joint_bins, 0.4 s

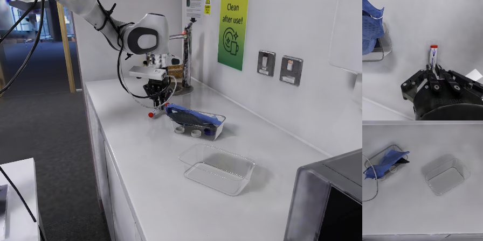R joints 11 24 2 -104 0 130 -23, 631 148 27, 1 0 -100, -58 82 0, 18. Camera 240 -804 417, 42 82 -40, 89 -45 0

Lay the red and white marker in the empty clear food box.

124 105 114 129 133 104 163 0
